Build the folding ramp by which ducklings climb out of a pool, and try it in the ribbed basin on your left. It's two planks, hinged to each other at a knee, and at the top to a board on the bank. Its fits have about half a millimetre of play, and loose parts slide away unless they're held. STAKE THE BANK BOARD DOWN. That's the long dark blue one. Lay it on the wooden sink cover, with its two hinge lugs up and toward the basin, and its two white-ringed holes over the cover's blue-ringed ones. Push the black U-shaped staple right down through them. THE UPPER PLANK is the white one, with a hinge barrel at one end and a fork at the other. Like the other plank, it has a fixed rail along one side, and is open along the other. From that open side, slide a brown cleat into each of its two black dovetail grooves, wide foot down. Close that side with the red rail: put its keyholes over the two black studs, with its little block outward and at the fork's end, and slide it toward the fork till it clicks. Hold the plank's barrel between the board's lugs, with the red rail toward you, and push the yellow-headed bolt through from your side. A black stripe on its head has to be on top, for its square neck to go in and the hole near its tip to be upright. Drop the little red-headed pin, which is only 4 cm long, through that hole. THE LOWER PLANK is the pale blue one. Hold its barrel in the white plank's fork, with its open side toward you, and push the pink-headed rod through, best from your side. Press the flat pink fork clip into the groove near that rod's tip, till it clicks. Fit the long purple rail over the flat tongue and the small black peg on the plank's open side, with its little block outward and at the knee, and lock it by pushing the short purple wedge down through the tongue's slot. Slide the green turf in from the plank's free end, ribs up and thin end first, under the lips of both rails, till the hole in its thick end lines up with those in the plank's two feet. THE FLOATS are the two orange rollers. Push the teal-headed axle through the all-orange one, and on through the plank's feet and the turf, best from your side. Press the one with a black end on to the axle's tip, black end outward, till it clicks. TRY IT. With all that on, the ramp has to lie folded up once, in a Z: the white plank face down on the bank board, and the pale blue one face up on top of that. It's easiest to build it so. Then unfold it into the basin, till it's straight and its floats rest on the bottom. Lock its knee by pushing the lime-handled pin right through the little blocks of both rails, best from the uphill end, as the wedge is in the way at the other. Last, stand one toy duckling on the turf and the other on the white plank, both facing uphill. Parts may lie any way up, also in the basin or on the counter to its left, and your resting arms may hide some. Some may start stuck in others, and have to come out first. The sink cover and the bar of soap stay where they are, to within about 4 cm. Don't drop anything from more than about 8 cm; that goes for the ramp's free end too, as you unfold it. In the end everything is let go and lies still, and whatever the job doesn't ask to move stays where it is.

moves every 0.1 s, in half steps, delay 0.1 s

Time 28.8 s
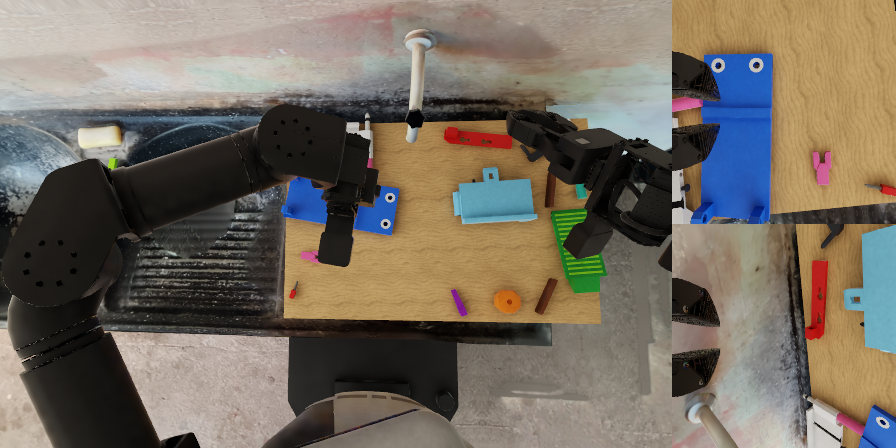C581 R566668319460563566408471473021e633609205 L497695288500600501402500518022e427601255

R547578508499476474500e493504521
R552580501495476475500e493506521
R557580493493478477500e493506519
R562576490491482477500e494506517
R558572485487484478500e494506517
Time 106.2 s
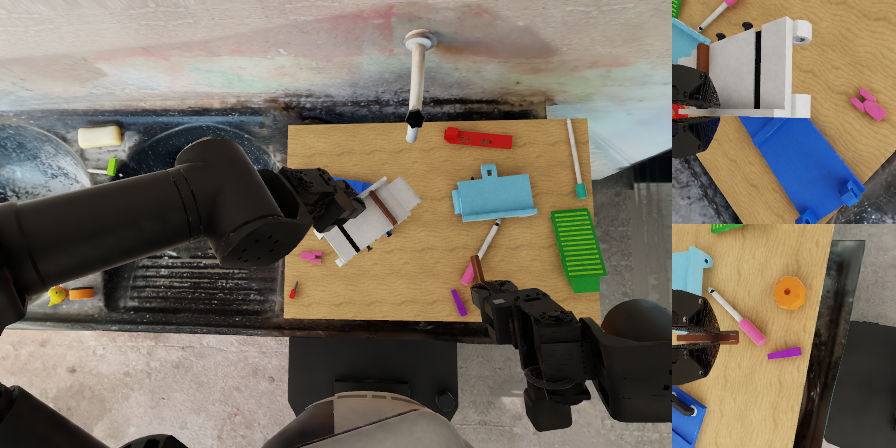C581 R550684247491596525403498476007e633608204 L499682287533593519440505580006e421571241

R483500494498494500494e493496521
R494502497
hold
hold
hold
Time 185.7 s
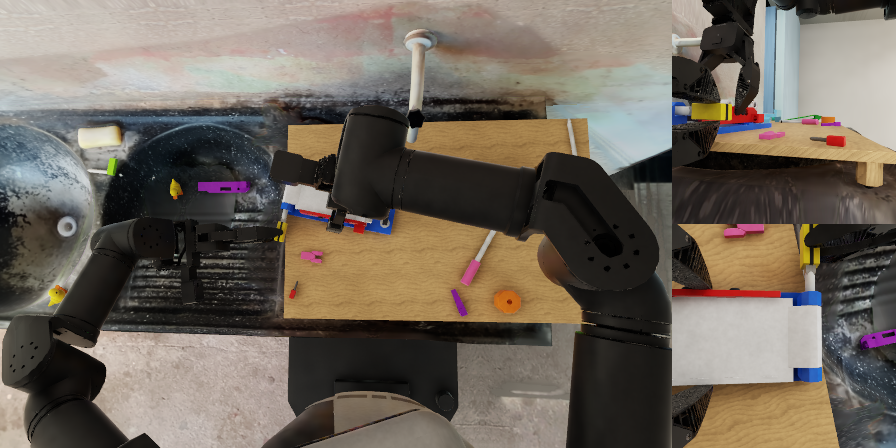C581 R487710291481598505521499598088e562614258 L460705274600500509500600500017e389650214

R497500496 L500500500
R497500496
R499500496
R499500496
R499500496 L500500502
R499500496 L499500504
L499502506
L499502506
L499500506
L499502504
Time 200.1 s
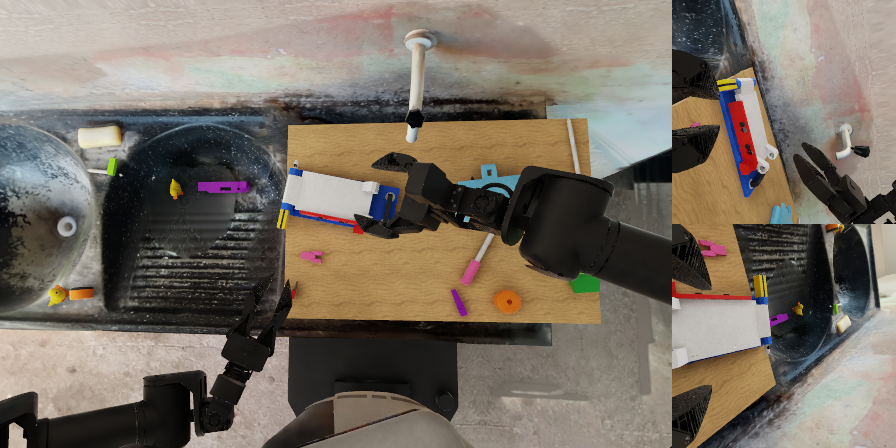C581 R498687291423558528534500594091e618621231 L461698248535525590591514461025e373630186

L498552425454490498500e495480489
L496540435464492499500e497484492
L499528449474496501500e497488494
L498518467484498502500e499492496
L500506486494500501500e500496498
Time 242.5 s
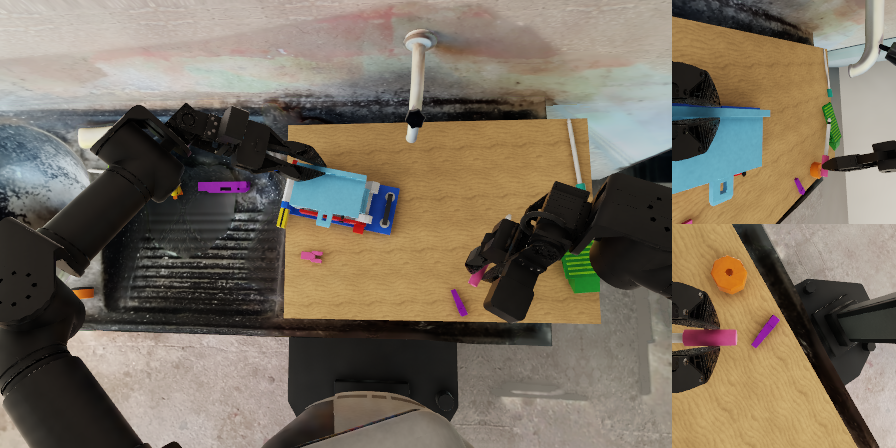C581 R554696252484595473413500550017e628608218 L483691302584550482479501402010e400624241

L504502499
L504504499
L504504499
hold
hold
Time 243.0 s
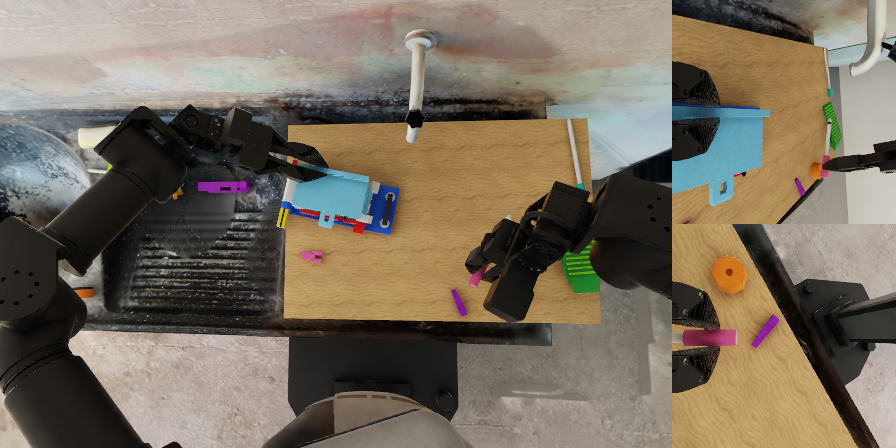C581 R554696252484595473413500550017e628608218 L484692302584550482479501402010e400624241

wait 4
L502502500
L504504499
L504504499
L504502499
L504502499
L504502499
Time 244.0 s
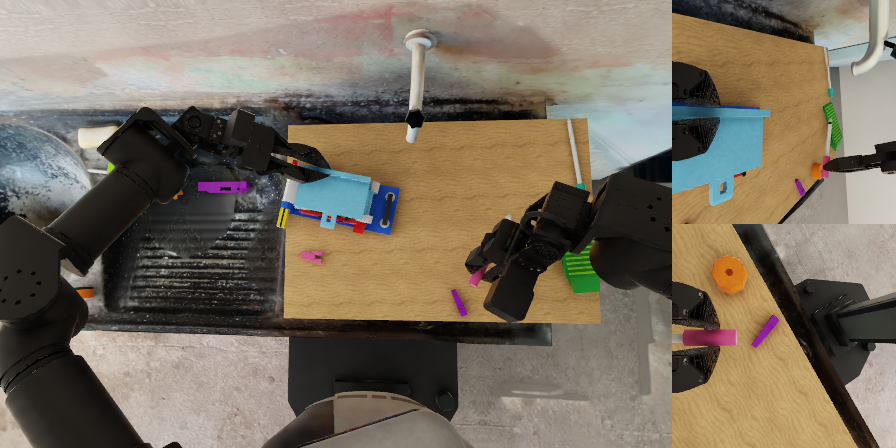C581 R554696252484595473413500550017e628608218 L485693301585550482479501402010e400624241

L504504501
L504504501
L504502501
L504502501
L504504499
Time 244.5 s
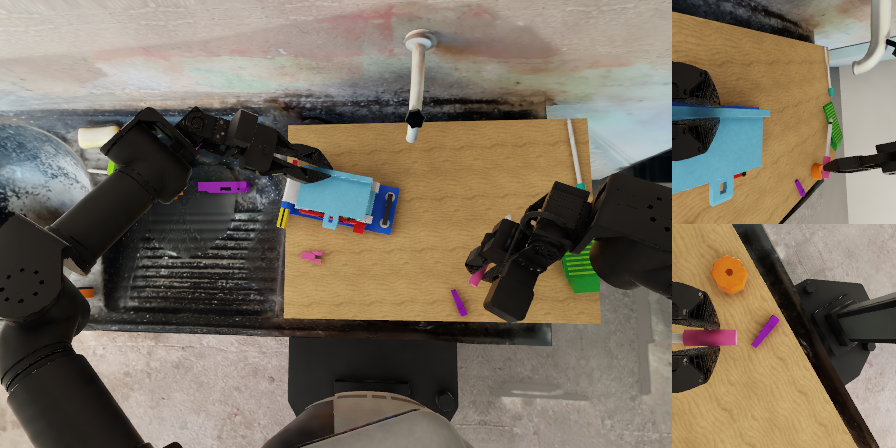C581 R554696252484595473413500550017e628608218 L486693301584550482479501402010e401625242

L504504499
L504504499
L504504499
hold
hold
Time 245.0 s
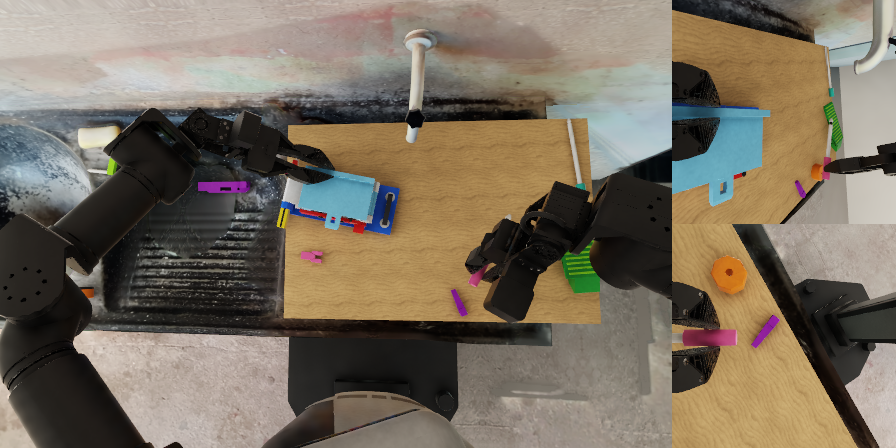C581 R554696252484595473413500550017e626608220 L487694301585550482479501402010e401625242

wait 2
R470496498504496503490e492498513
R397490486509486509490e469494550
R320484456514474518490e440492589
R291478418513466522490e418496604
R316476397509466521490e415500592
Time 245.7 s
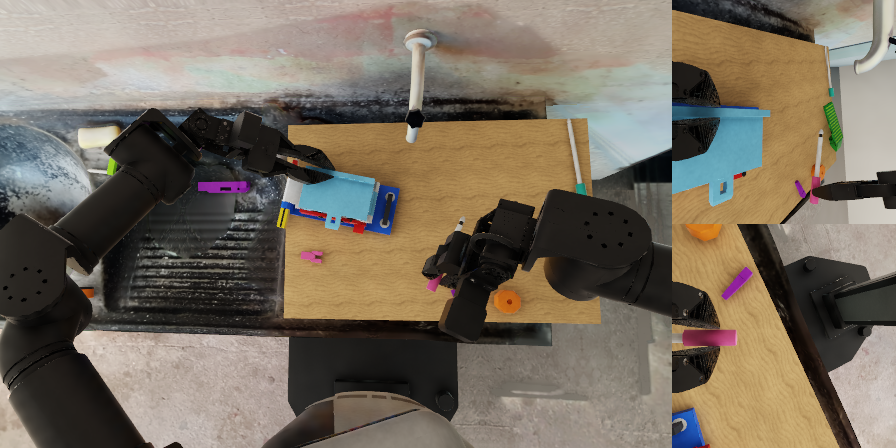C581 R524693245477595480408486538017e619607230 L487694301585550482479501402010e401625242

R380482418506474517490e438502560
R453492460503488508490e473502525
R489500491
hold
hold
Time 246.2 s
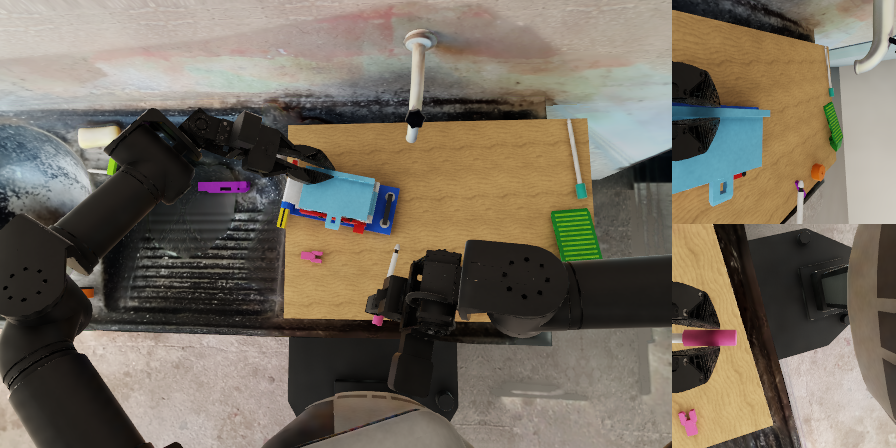C581 R509690235472594479406478527017e609607241 L487694301585550482479501402010e401625242

hold
R482516512500498500490e480504515
R445548535501494504490e442510545
R419574548503488508490e412516559
R437568536503490504490e423516546
R476534515e463510519
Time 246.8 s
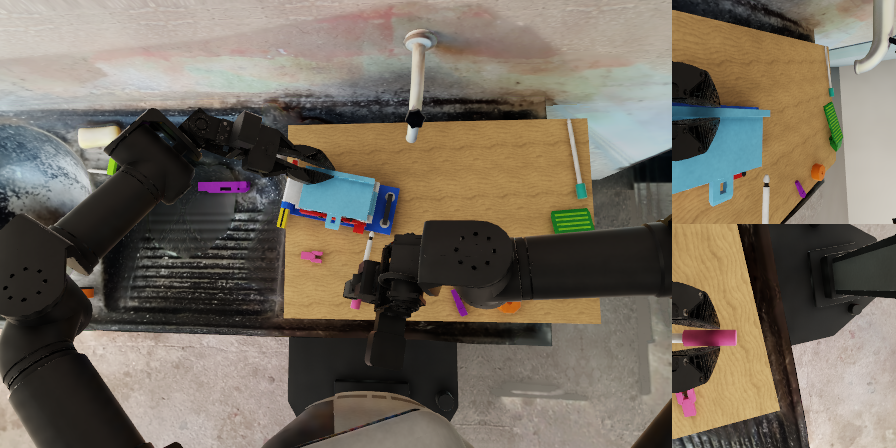C581 R497700242469593480406474522017e599608248 L487694301585550482479501402010e401625242

R496508501
hold
hold
hold
hold
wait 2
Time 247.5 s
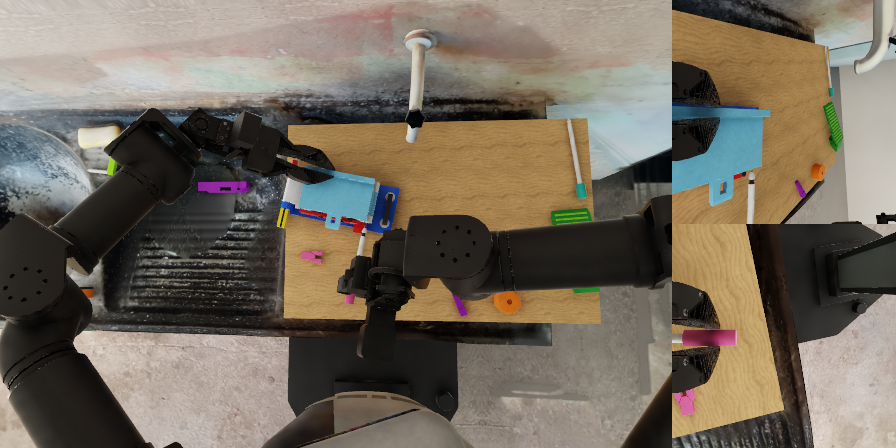C581 R495702243470593480406474520017e595609250 L487694301585550482479501402010e401625242

R500500502
R501500504
R501500504
R501500504
R503500506
R503500506
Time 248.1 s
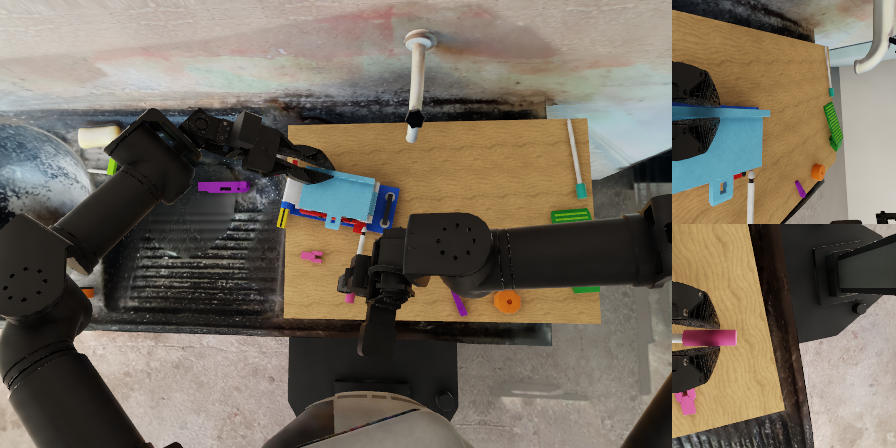C581 R495702244470593480406474520017e595610250 L487694301585550482479501402010e401625242

R503500506
R503500506
R503500506
R503500506
R503500506
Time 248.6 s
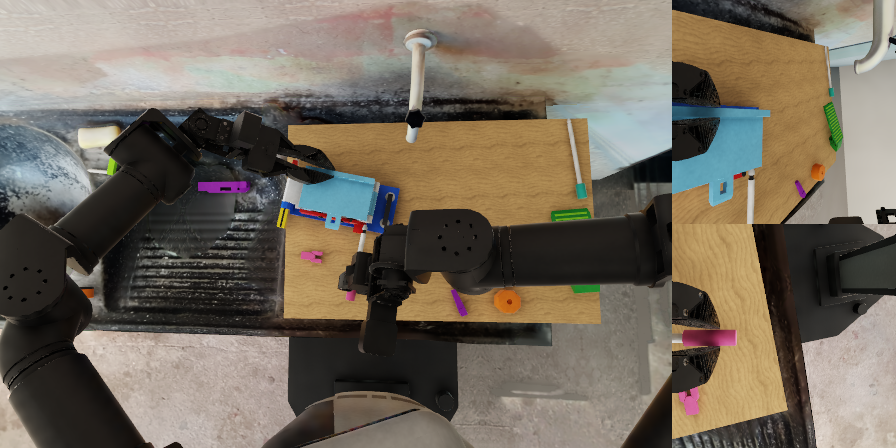C581 R495702245470593480406474520017e595610250 L487694301585550482479501402010e401625242

R503500506498500502490
R501500506
R501500508
R501498506
R501498506
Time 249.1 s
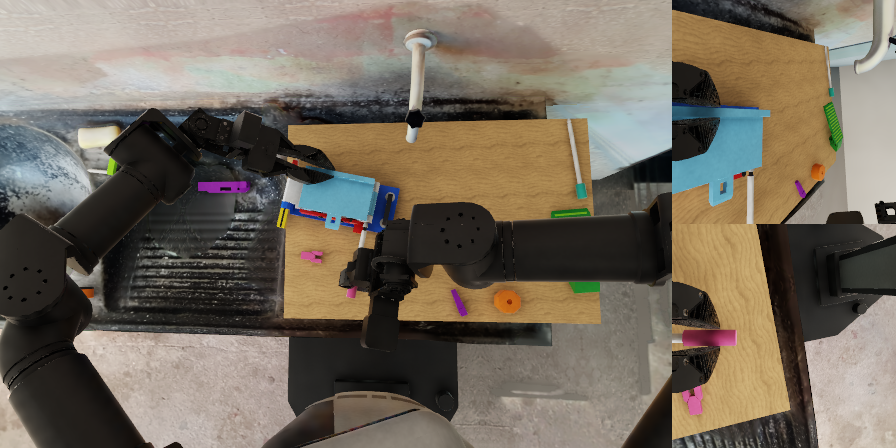C581 R496702246469593479406473520017e595610250 L487694301585550482479501402010e401625242

R501498506
R501498506
R501498506
R501498506
R501498506
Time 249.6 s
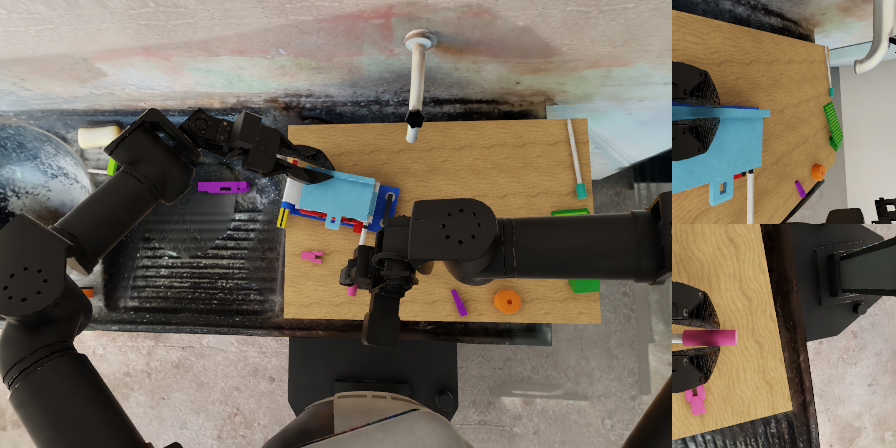C581 R496702247469593479406473520017e595610250 L487694301585550482479501402010e401625242

R501498508
R503498510
R503500510
R502500512
R501500510
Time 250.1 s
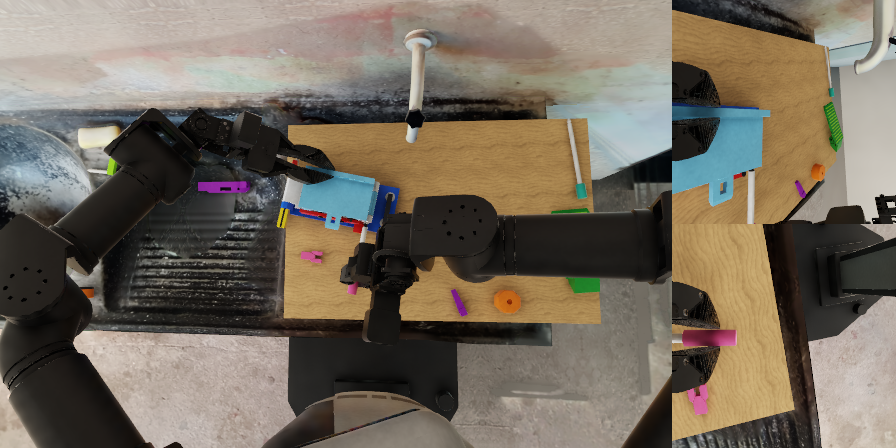C581 R496702248469593479406473520017e595610250 L487694301585550482479501402010e401625242

R501500510
R501498506
R501498506
R501498506
R501498506
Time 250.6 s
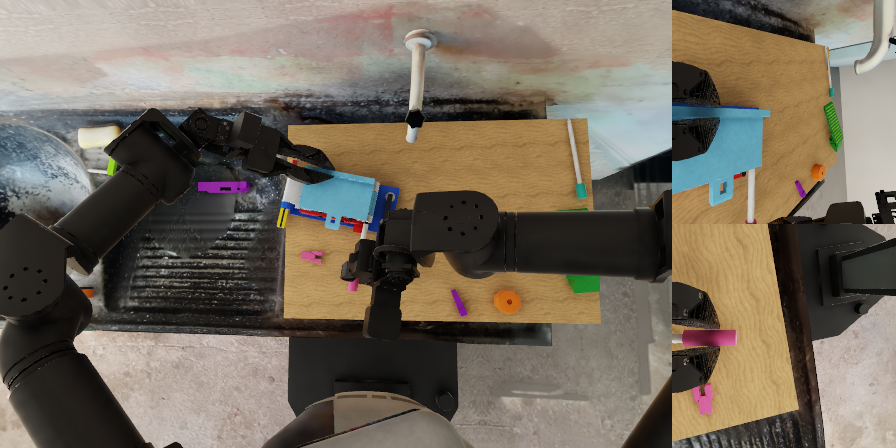C581 R497702249469593479406473520016e595610250 L487694301585550482479501402010e401625242

R501498506
R501498508
R501498508
R501498508
R501498506
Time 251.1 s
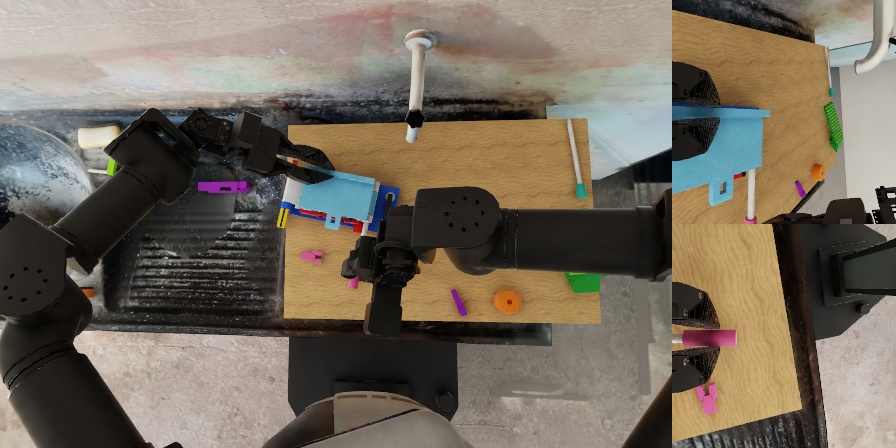C581 R497702251469593479406473520016e595610250 L487694301585550482479501402010e401625242

hold
hold
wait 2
R503498510
R504500519
R505500523
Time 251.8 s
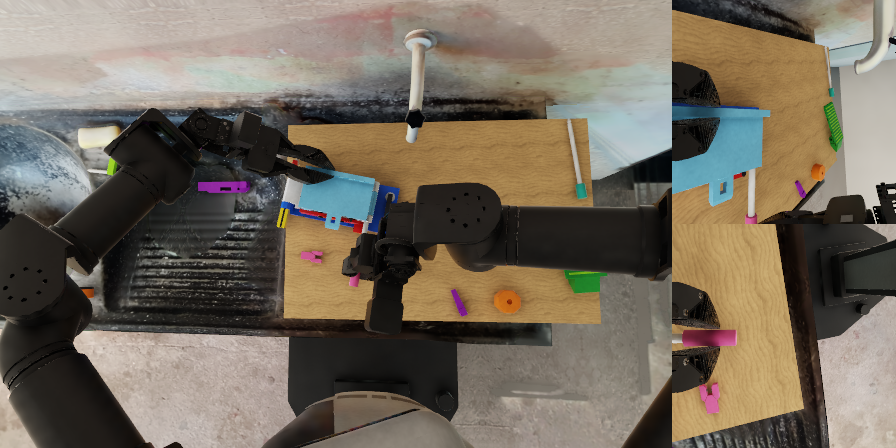C581 R497702252469593479406473520017e596610250 L487694301585550482479501402010e401625242

R504500519
R504500517
R504500517
R502502512
R503502510
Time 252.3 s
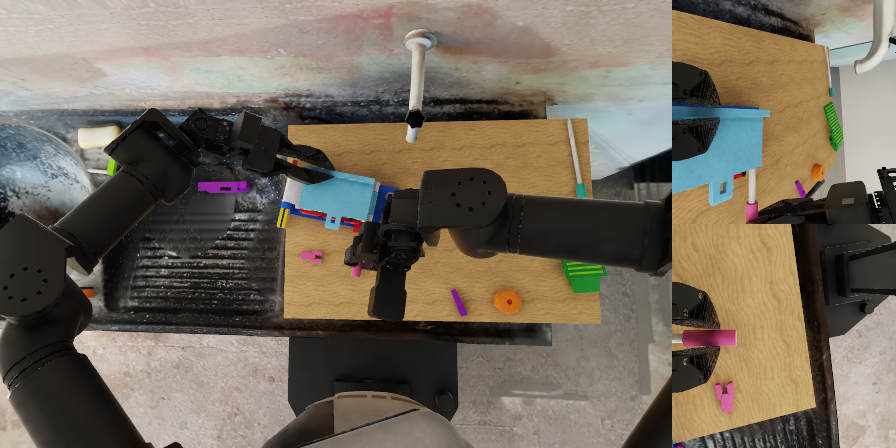C581 R498702257469593479406473520016e595610250 L487694301585550482479501402010e401625242

R501502508
R501502508
R501500508
R501500506
R501500506
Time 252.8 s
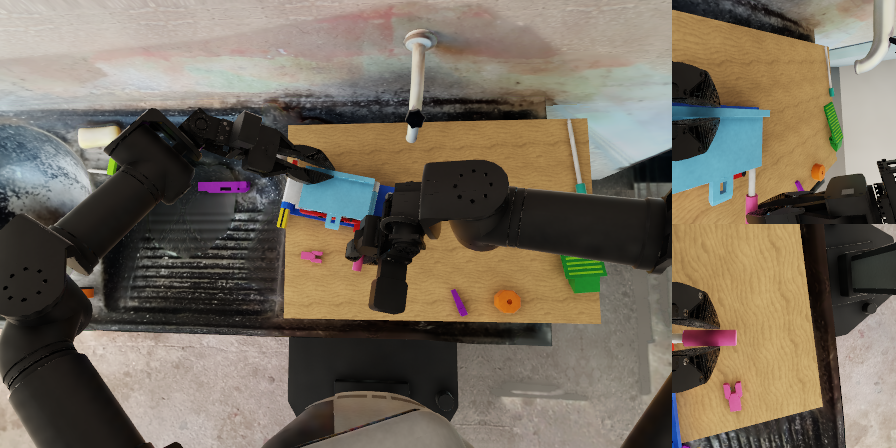C581 R499702259469593479406473520016e595610250 L487694301584550482479501402010e401625242

R501500506
R501502506
R501502506
R501500504
R501500504
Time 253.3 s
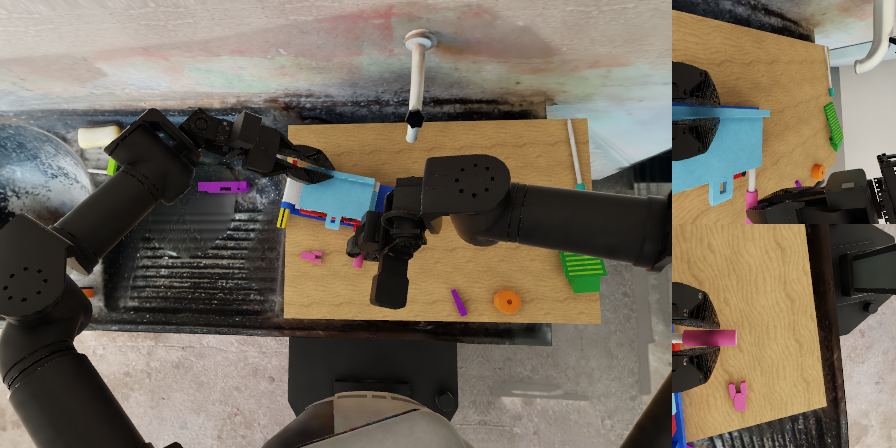C581 R499702261469593479406473520016e595610250 L487694301585550482479501402010e401625242

R501502504
R501502506
R501502504
R501500504
R501500504
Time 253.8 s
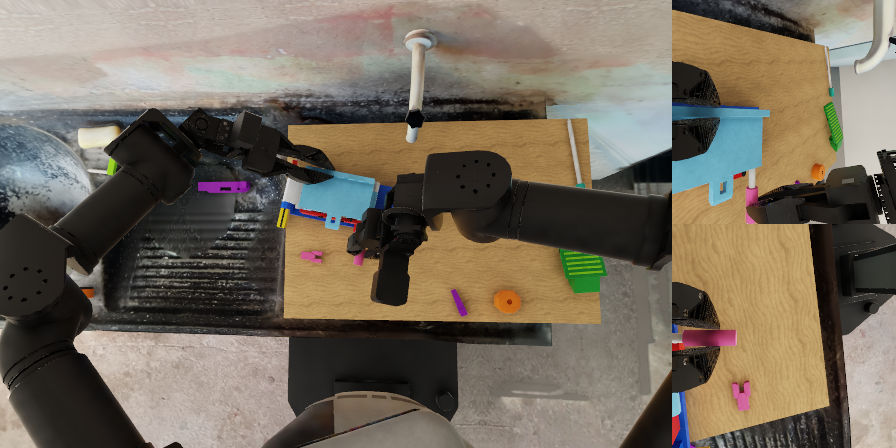C581 R499702262469593479406473520016e595610250 L487694301585550482479501402010e401625242

R501502506
R501502506
hold
hold
hold
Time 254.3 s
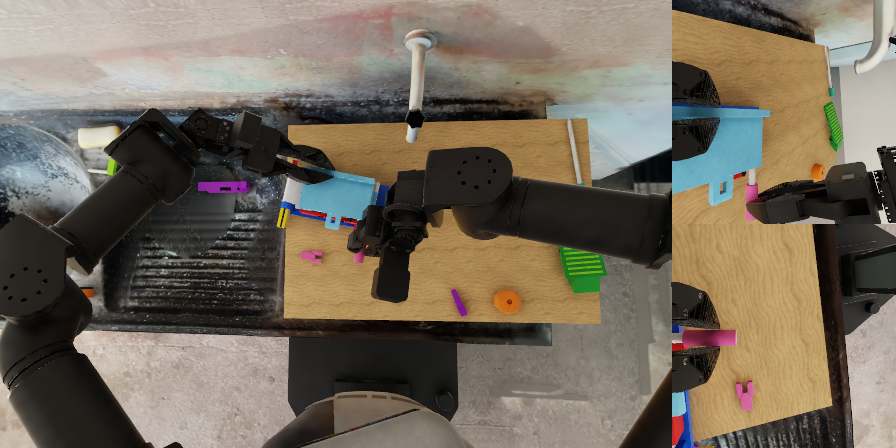C581 R500702263469593479406473520016e595610250 L487694301585550482479501402010e401625242

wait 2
R501500506
R502500512
R504500517
R504500519
R502500514
R502500512
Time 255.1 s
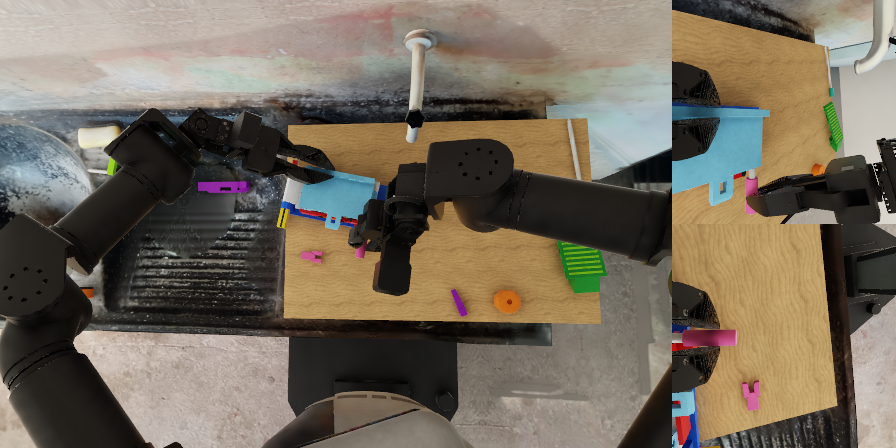C581 R500702266469593479406473520017e594611250 L487694301585550482479501402010e401625242

R503500510
R503500508
R501500508
R501500508
R501500508
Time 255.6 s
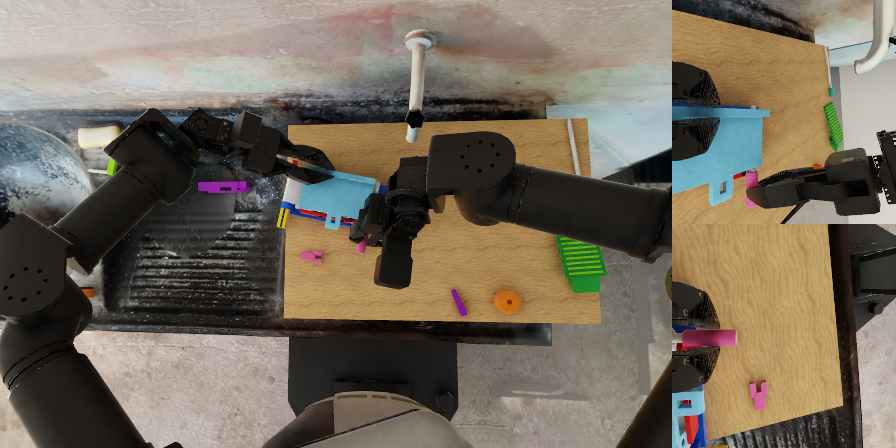C581 R501702268469593479406473520017e593611251 L487694301585550482479501402010e401625242

R501498506
R501500506
R501500506
R501500506
R501500506
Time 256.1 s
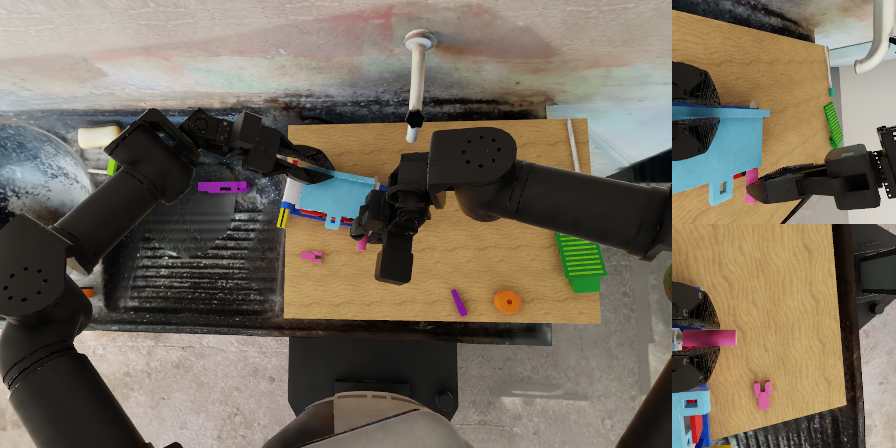C581 R501702269469593479406473520017e593611251 L487694301585550482479501402010e401625242

R501500506
R501500506
R501498506500500498490
R501498504
R501500506
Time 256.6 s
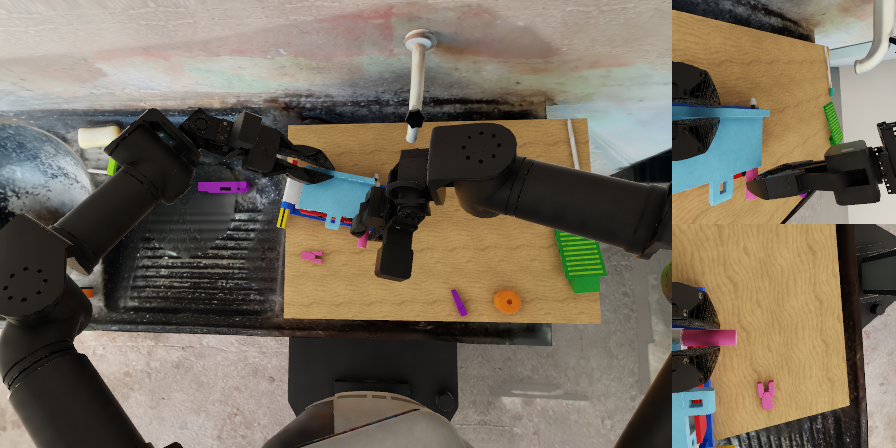C581 R501702270470593479406474520016e592611251 L487694301585550482479501402010e401625242

R501500508
R501500506
R501500506
R501500506
R501500504
R501500504
R501500504
R501500504
R499500504
R500500502 L500500498500500500514
R500500500 L500500500500500500509
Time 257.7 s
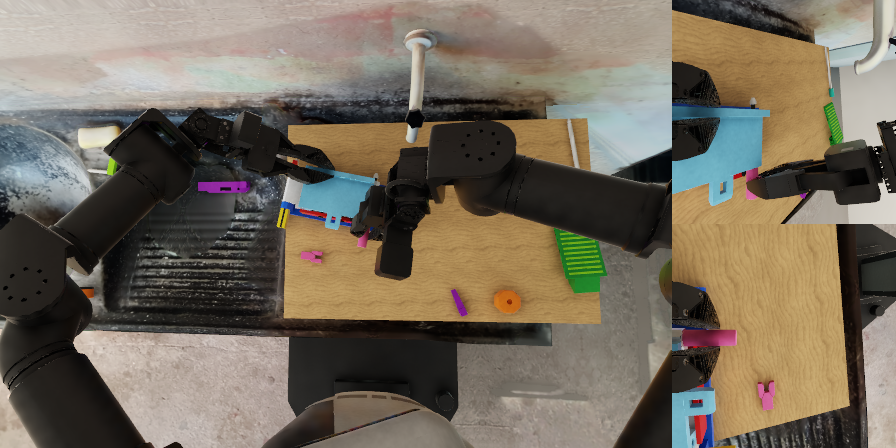C581 R501702271470593479406474520017e592611251 L487694301585550482479501402010e401625242

R500500498502500500514 L500488500500500500507
R500500498500500500509 L499476504
R500500498500500500507 L497468504
R499498496 L497468504
R499498494 L497478506
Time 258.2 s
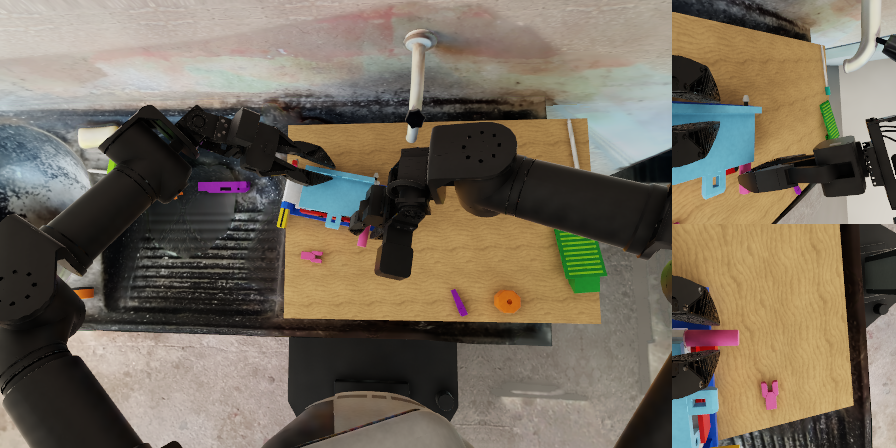C581 R501702271470593480406474520024e592611251 L487690301584550481478500402018e400622241

R501474496 L499454506
R500450498498500500500 L499428504
R498454502 L499442506
R498472502 L499476506
R498484500
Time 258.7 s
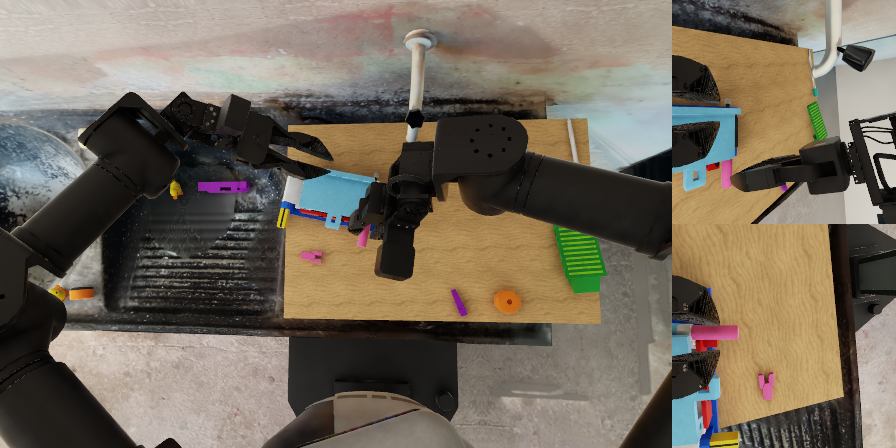C581 R502695271470593479406474520024e593607251 L487679301584550482478501402018e397617240

R498484500
R498486500
R500486500
R500488500
R498488500
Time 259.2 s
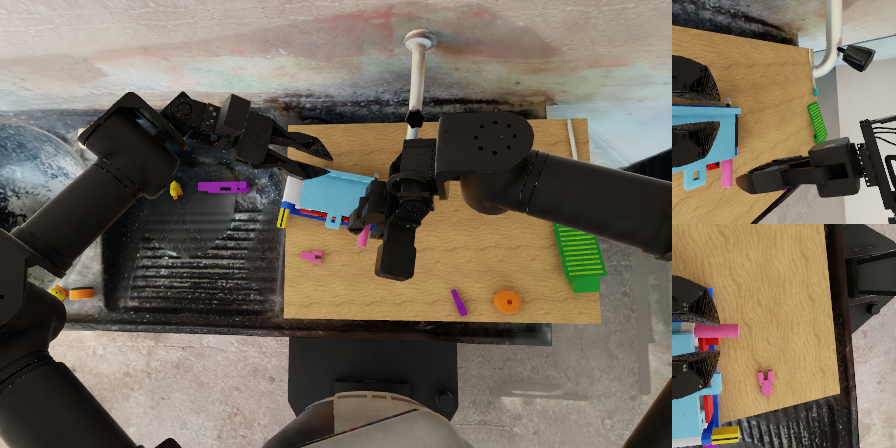C581 R502692271470593479406474520024e594606250 L487679301584550482478501402018e397617240

R498490500
R498490500
R498490500
R498492500
R500492500
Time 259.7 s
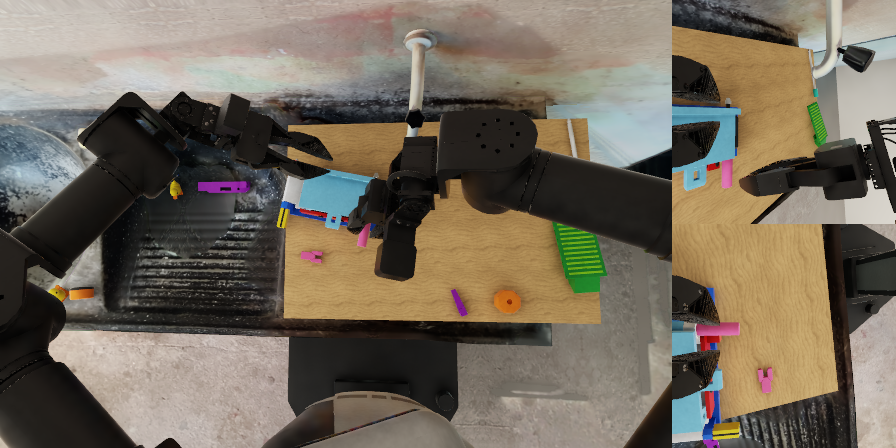C581 R501690271470593479406474520024e594605250 L487679301584550482479501402018e397617240

R500492498
R498492498
R498494500
R500494500
R500492500
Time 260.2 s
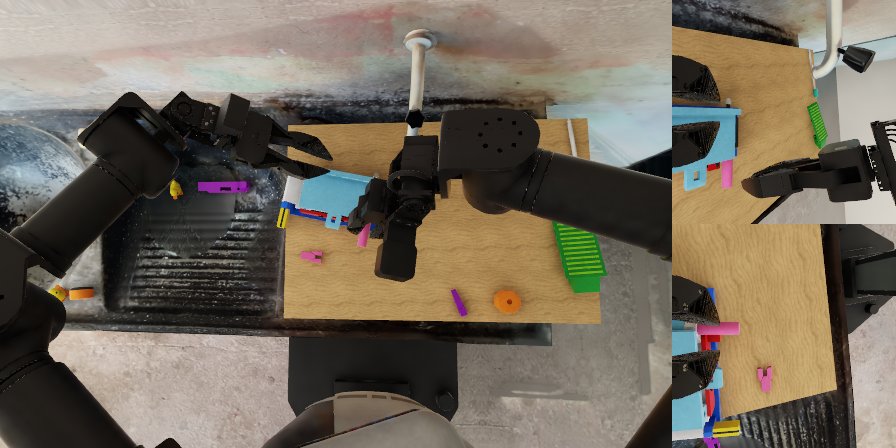C581 R502689271470593479406474520024e594605250 L487679301584550482479501402018e397617240

R498492500
R498492500
R498492498
R498492498
R498496500
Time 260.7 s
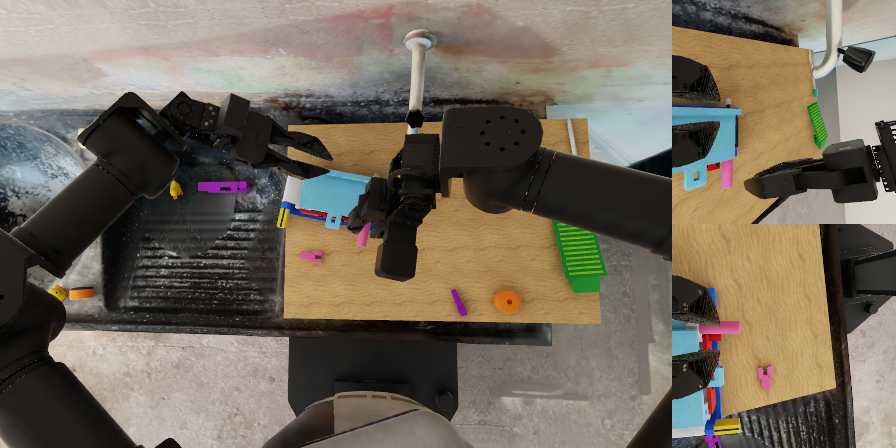C581 R501687271470593479406474520024e595604250 L487679301584550482479501402018e397617240

hold
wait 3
R514498502e508504497
R551494511498498502500e535510482
R599492517497498504500e565518464
R642496523e588522443
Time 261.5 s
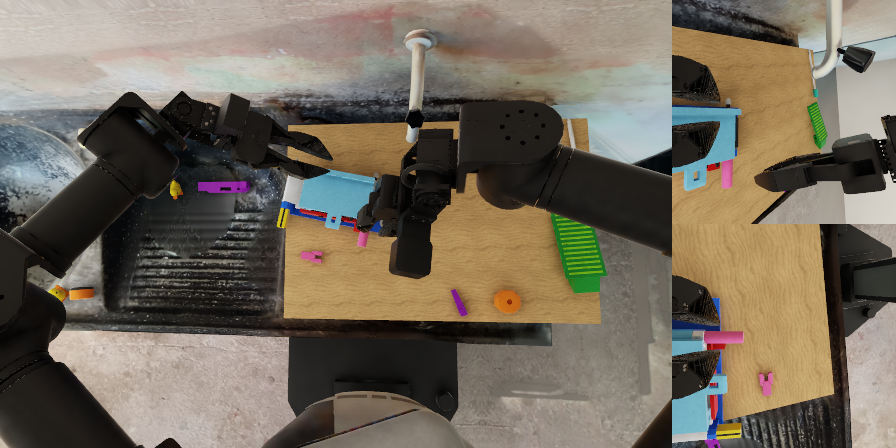C581 R512686273469593478406473519024e602606245 L487679301584550482479501402018e397617240

R672500513e596524426
R682506498e592524417
R673508487e580520416
R642510480500502498500e558514429
R589508485e534508454
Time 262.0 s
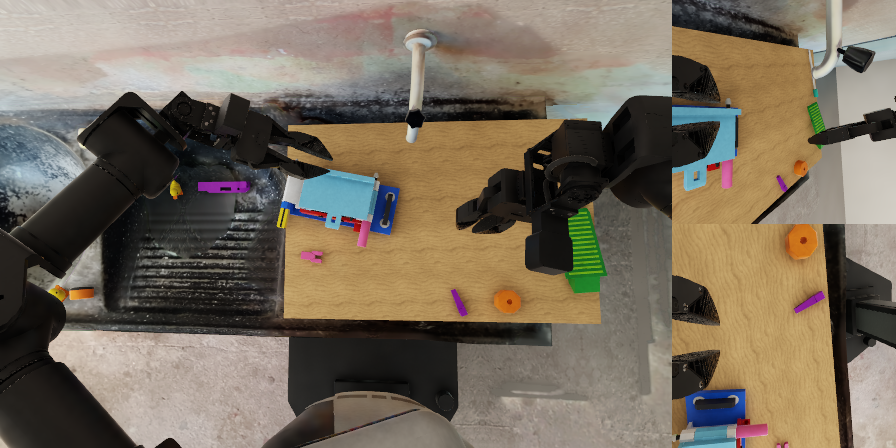C581 R551686272469593478406473519024e620610230 L487679301584550482479501402018e397617240

R533504492e515504480
R506502497
hold
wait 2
L501502496500500502500e498496500
L502504488497500510500e496484497
